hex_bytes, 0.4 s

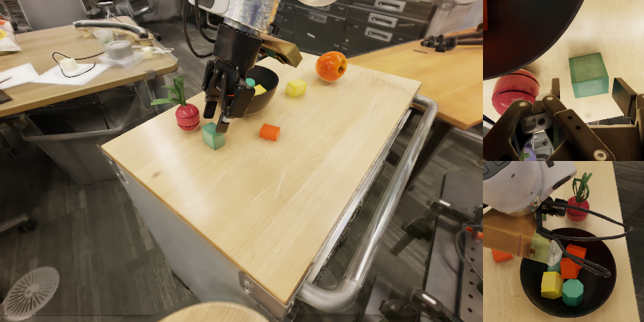R -58 265 381, -34 91 -22, 51 -1 -86, 57. Camera 313, -2 70 71, 100 2 0

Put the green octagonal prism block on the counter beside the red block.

7D67A06A28C1807B794B7
